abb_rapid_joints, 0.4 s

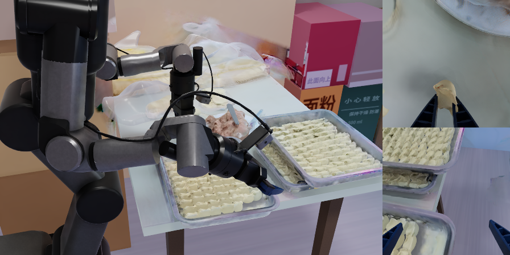R joints 2 -12 -25 -107 133 -58 51, 427 -319 153, 77 21 -60, 23 -97 -5, 101. L joints -21 5 -3 -86 7 98 66, 330 195 30, -1 1 -100, 26 -97 -1, 15. Camera 27 -1058 769, 23 84 -50, 96 -26 0
T_ROB_R: MoveAbsJ [1.5,-11.8,-24.6,-107.4,132.8,-58.1,51.4], vmax, fine, tool0;
T_ROB_R: g_MoveTo 101.0;
T_ROB_L: MoveAbsJ [-20.9,5.2,-2.9,-86.4,7.1,98.1,66.4], vmax, fine, tool0;
T_ROB_L: g_MoveTo 15.2;

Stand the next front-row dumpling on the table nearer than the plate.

T_ROB_L: MoveAbsJ [-21.1,4.9,-2.8,-86.3,6.9,98.2,66.5], vmax, fine, tool0;
T_ROB_L: g_MoveTo 33.9;
